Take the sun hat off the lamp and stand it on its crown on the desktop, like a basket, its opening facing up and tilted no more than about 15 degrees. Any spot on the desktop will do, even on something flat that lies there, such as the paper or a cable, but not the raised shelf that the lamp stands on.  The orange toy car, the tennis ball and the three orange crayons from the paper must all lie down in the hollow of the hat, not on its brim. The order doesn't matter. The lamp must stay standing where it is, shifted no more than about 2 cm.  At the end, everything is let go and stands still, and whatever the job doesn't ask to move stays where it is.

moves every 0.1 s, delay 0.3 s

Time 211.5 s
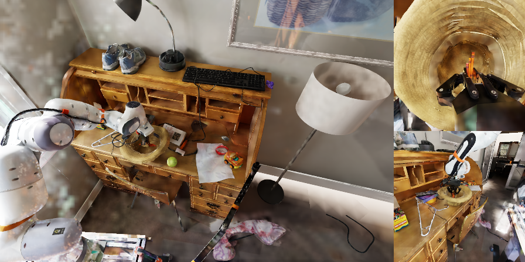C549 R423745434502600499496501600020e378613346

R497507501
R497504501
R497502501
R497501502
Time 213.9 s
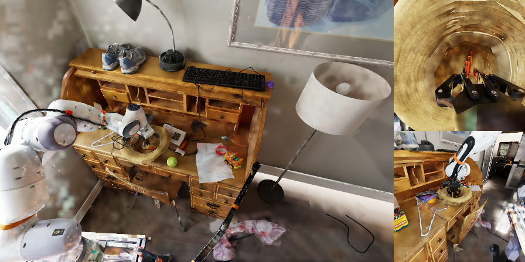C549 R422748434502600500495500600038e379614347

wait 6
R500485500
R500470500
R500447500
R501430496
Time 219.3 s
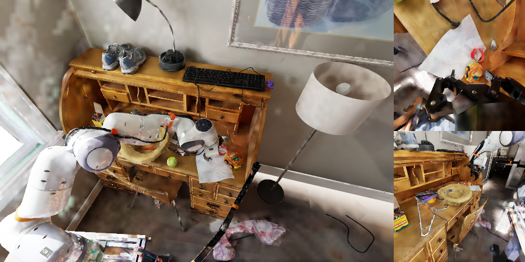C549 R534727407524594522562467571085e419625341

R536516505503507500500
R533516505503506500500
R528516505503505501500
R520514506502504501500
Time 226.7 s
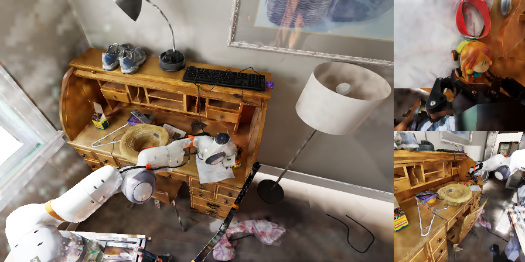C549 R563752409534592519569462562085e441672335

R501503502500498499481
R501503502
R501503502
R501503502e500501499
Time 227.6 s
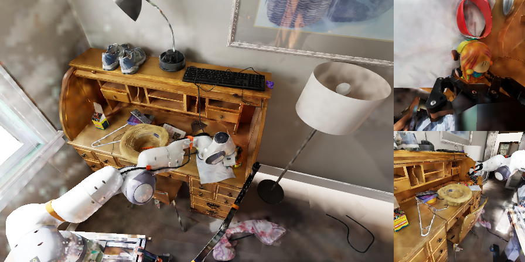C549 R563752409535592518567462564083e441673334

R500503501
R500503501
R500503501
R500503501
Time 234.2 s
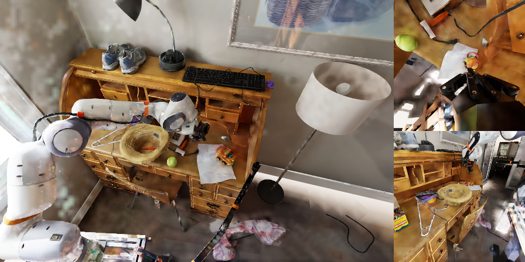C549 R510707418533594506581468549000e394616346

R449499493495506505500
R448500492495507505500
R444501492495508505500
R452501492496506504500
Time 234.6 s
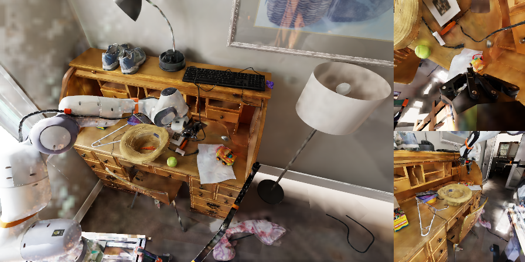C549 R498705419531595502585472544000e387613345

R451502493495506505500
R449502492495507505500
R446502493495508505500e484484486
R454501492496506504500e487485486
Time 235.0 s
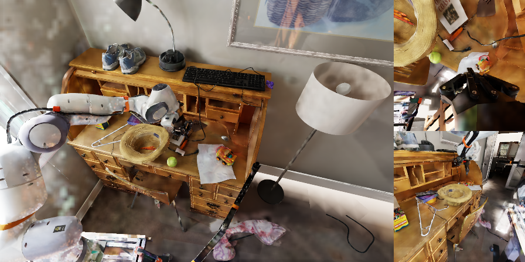C549 R486705421528596497589475538000e381611345

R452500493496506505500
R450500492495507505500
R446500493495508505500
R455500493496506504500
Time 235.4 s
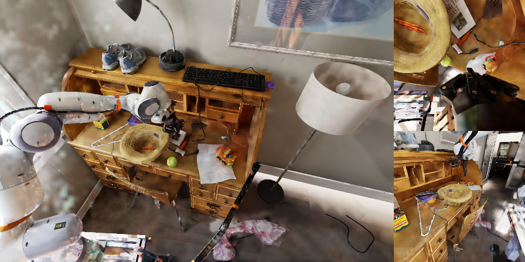C549 R473705422525596492592478532000e376610344

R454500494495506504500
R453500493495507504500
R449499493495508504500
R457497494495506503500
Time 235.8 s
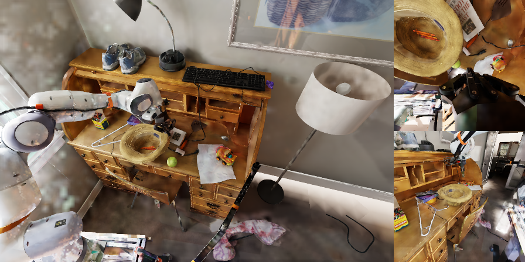C549 R460706424521597488595482525000e371610343

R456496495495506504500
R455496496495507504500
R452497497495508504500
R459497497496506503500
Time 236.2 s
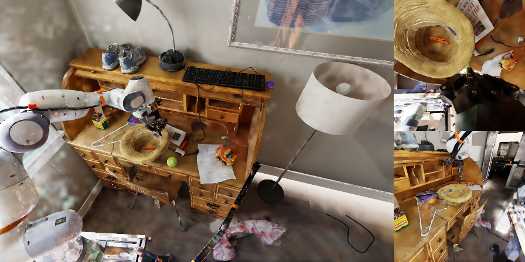C549 R448706425517597483597486518000e367609342

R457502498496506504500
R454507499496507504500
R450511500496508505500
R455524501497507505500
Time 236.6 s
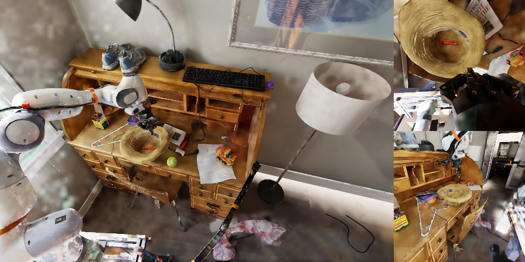C549 R436705426514597479599488511000e364609341

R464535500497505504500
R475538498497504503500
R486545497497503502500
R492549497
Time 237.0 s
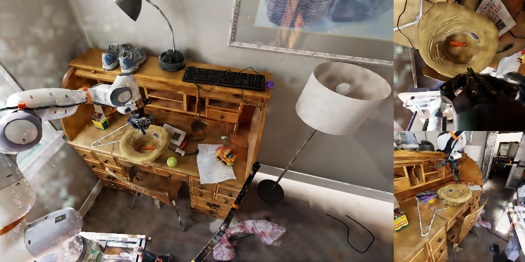C549 R424709427509597476600492504000e362611342

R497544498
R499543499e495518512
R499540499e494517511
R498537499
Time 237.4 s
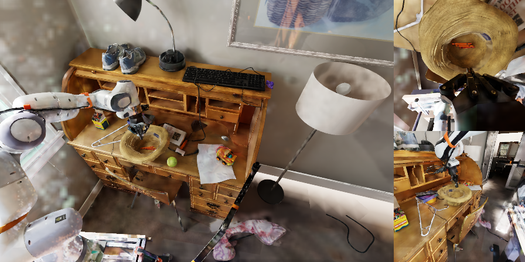C549 R421721426508596472600493502000e360616346

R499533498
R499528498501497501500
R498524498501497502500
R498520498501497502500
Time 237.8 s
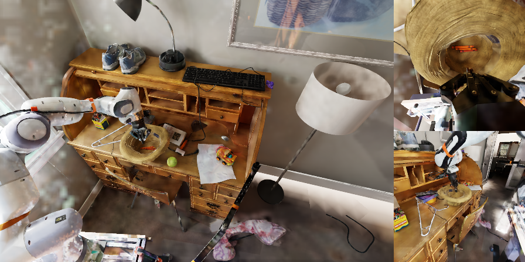C549 R421731426507596472600492500000e358621349

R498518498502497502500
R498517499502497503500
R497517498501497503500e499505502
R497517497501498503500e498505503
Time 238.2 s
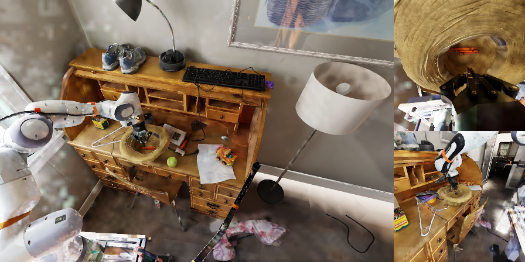C549 R421736426509596472600491500000e357624351

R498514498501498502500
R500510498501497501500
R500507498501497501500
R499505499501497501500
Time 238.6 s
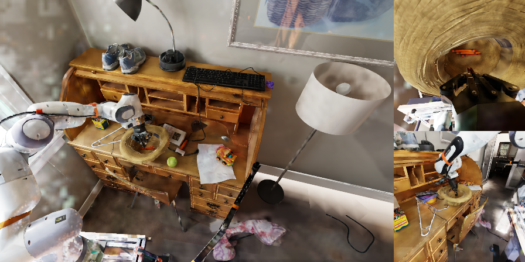C549 R420739426507596472600493500000e357626351

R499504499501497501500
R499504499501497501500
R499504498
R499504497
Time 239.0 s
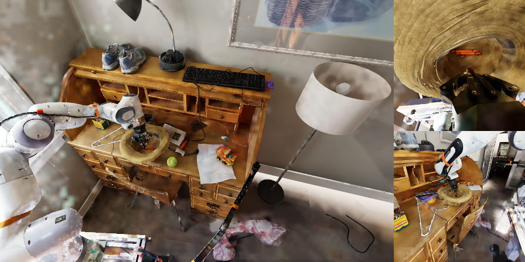C549 R421740427507596473600492500000e357626352

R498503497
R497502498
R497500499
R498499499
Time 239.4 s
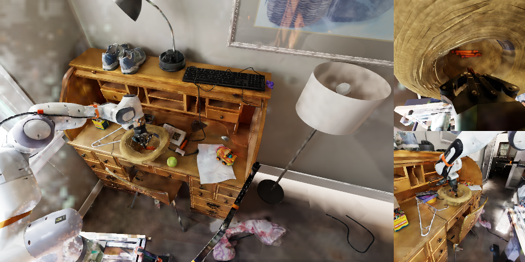C549 R421741426508596473600493502000e357626352

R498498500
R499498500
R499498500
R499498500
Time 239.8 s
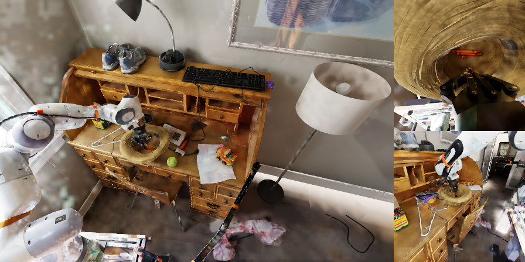C549 R421741426508596473600493503000e357626352

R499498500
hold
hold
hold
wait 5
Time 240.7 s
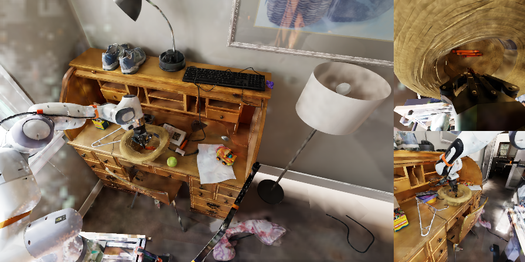C549 R420740426507596474600493503000e357624351

R500486500
R501471500
R502449499
R503431496
R517429492499498499500
R532435490500496498500
R544457488501494498540
R549477486500493498540
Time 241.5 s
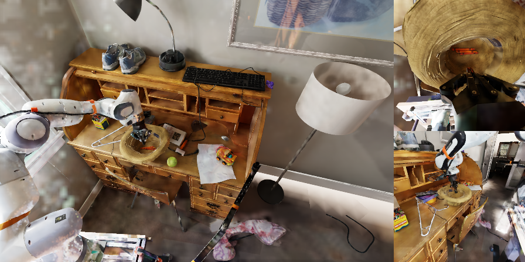C549 R422726428507597476600493503000e358620348

R551492486500492497540
R539498490500494497540
R540500493500493496540
R542498494501492495540
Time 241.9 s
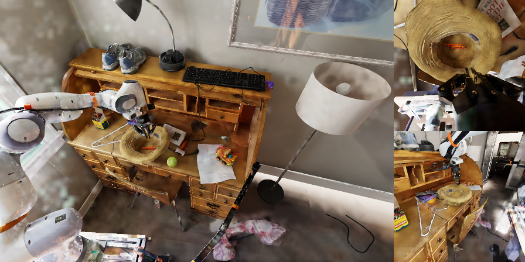C549 R434715425508598480600493507020e362614345

R548497495502491495540
R539497495501493496538
R541497494501493496530
R543497495501493496521
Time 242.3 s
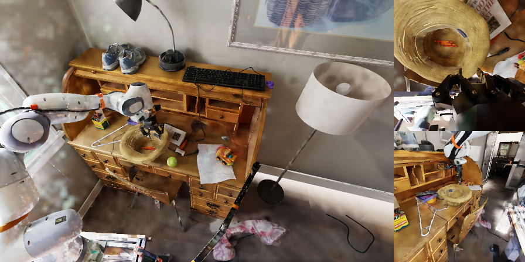C549 R445716423511598483599491512055e366614345

R548498496502492495513
R538499497501493496500
R539501497501493497500
R541502498502492497500
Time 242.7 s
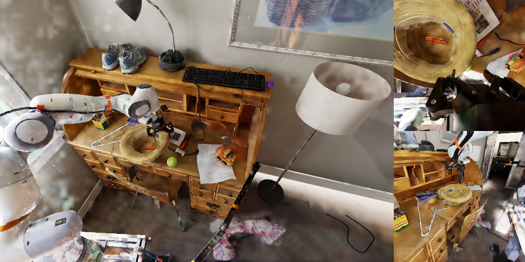C549 R457715421514598486598488517085e370614346

R547503498502492496500
R538502500502494497500
R539504500502493497500
R541505502502493497500
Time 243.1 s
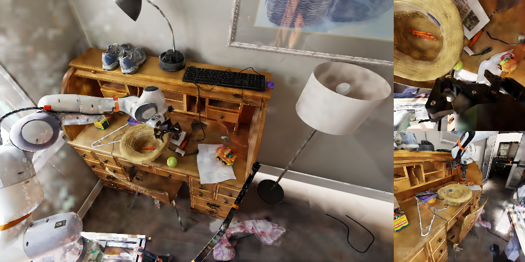C549 R469715419518598490596485522084e374614347

R546506503503492497500
R538506503502493498500
R541508503502493497500
R544509504502493497500
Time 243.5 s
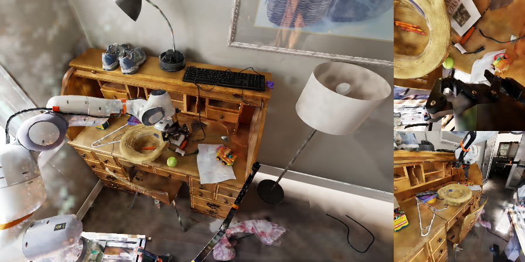C549 R480716417520598494595482526084e379614347

R549511504502492496500
R540510504501493497500
R542512503501493497500
R544513504501493497500
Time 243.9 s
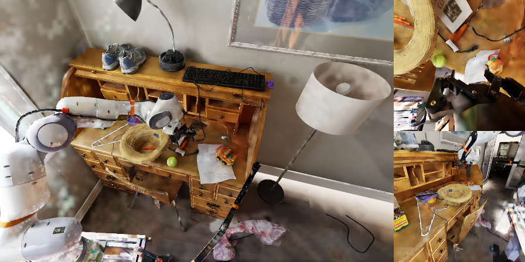C549 R491717416521598499593480530084e386616348

R550515503502492497500
R541514503501493497500
R543515502501493497500
R544515503501492497500
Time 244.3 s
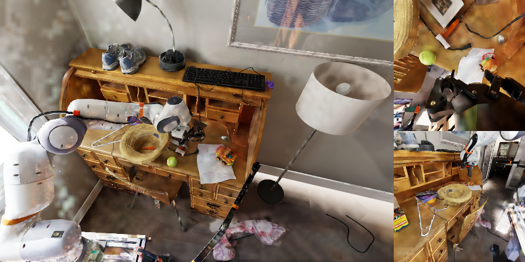C549 R502719415523597503591477534084e392618348

R549516504501491497500
R540515504501493497500
R542517503501493497500
R544518503501492497500
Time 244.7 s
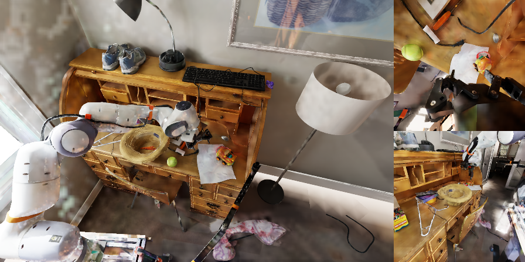C549 R513721414525597507589475539084e400622349

R549520503502491497500
R540518503501493497500
R540519502501493497500
R536519504500493498500e531529497
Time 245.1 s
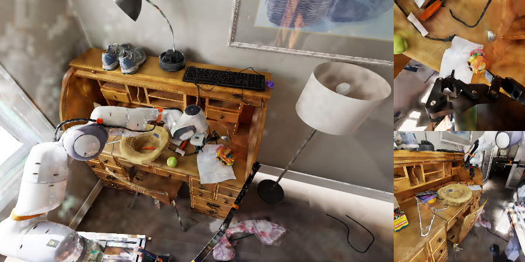C549 R524722413526596511586471542084e408626348

R534519506500493498500
R532518504500494498500
R529518502499494498500
R521517503499495498500
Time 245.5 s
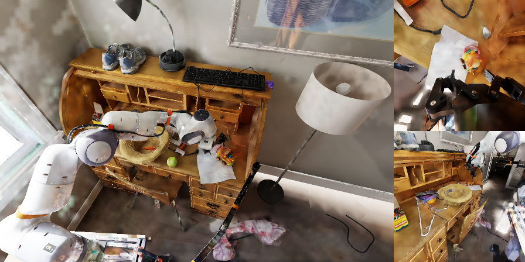C549 R534724412527595516584469545084e415630347

R517517504498495498500
R514517504498495499500
R513517504498496499500
R514518503499496499500
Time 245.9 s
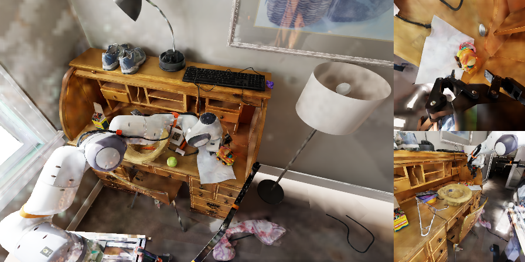C549 R541725411528594518582467546084e421634345

R513518502499496500500
R513519502499496500500
R510518502498496500500
R507518503498496500500
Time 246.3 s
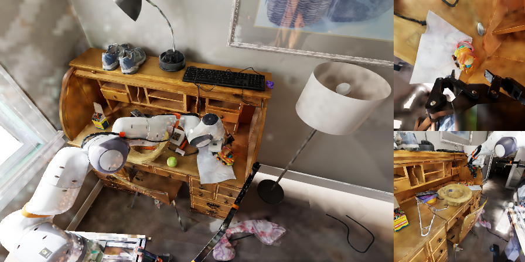C549 R544725411529594519581466547084e423636345

R503517504498496500500
R501517504498497501500
R501517504498497501500
R501516503498497501500
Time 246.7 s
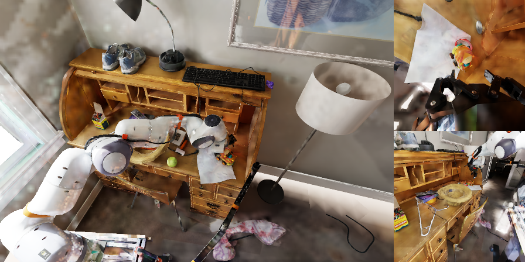C549 R546726411530594519580465548084e425637344

R500515502498498501500
R500511501
R500505500
hold
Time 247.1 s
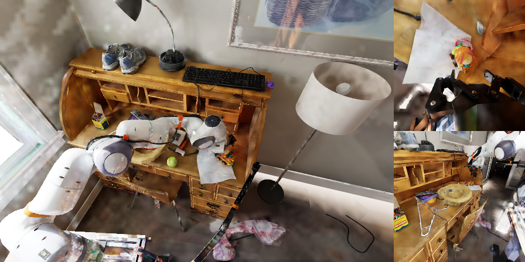C549 R547729412529594519579465550084e425640344

R499497499
R499496498
R499497498
R498498498
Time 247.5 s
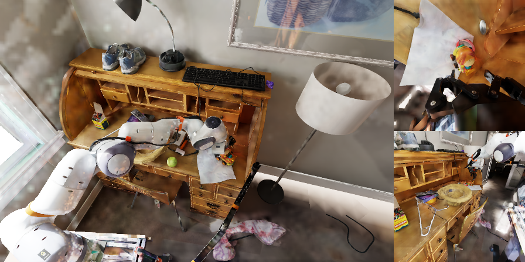C549 R547730412529594518579466550084e426642345

R498499498
R498499499
R498499499
R497499499
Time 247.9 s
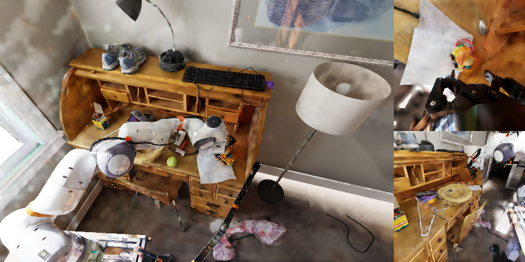C549 R547730412529594518579466551084e426642345

R497499499
R495501502496496499500
R494503504493492497500
R492506508488488495500
R493508509484484493500
R494512510481482492500
R497514511480481491500
R501518512479481490500
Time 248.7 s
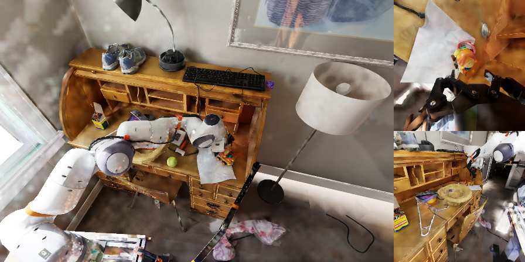C549 R544730414529595514573468560084e424642346

R504522512480481490500
R511529510483485491500
R515532507487488493500
R517528504491492494500
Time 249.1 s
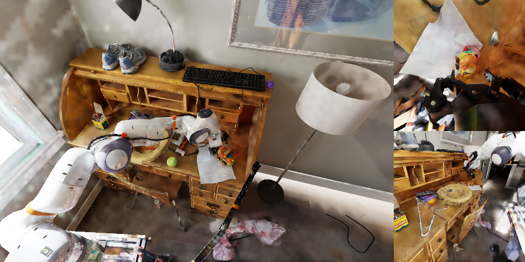C549 R541733418534594503559476577084e422646349

R519525502495495495500
R519521501497497496500
R518518501498498497500
R516516502498498497500
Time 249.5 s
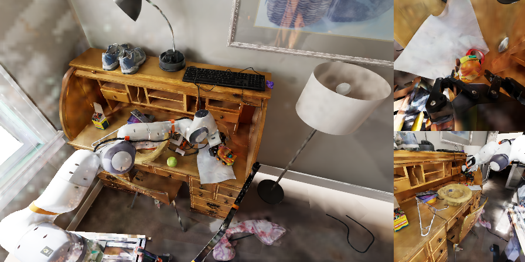C549 R542742419537593498551482584084e424655350

R512513503498498498500
R511512503499499498500
R510512503
R510513502
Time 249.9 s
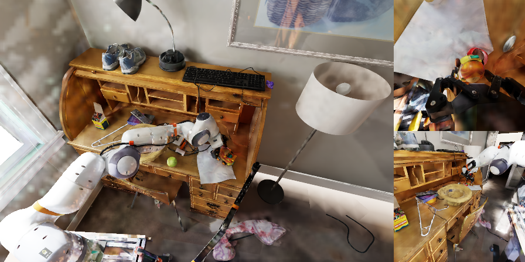C549 R545745419538593497550482585084e427660348

R509512502
R508512502
R507511501
R506511501
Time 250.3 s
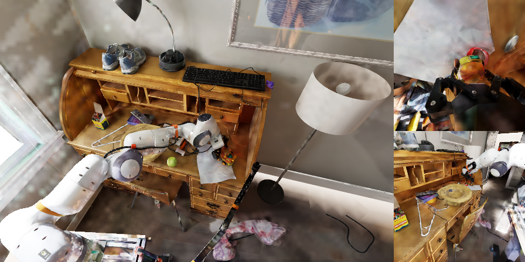C549 R546746419538593497549482585084e429663347

R505509501
R505507502
R505506502
R505505501
